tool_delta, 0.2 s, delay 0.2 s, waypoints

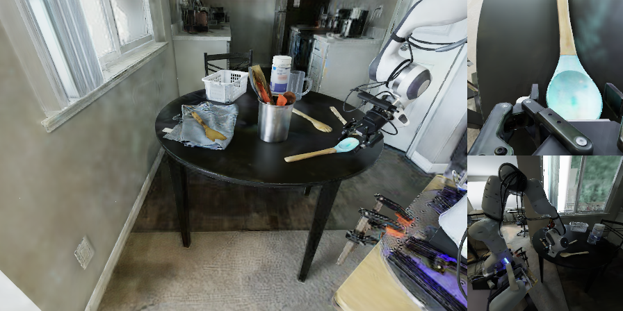R 445 445 746, -67 71 -24, -33 0 94, 77. Camera 462, 1 56 83, 100 -2 0

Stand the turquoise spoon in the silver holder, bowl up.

R501502498500500500460
